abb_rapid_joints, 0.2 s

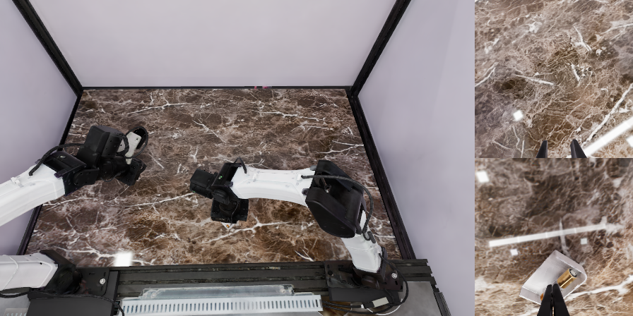R joints 69 125 92 -60 0 72, 169 -36 24, -3 -3 -100, -14 -99 3, 0. L joints -31 75 50 -29 -1 0, 294 226 136, 50 -29 -81, -50 -87 0, 21. Camera -114 -30 838, 52 -3 -85, -3 -100 2
T_ROB_R: MoveAbsJ [68.8,125.2,92.4,-59.5,-0.5,72.5], vmax, fine, tool0;
T_ROB_R: g_MoveTo 0.0;
T_ROB_L: MoveAbsJ [-31.4,75.4,49.7,-28.6,-1.4,-0.4], vmax, fine, tool0;
T_ROB_L: g_MoveTo 20.6;

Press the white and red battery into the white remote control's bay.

T_ROB_R: MoveAbsJ [68.6,125.6,93.9,-59.0,0.2,72.7], vmax, fine, tool0;
T_ROB_L: g_MoveTo 20.0;
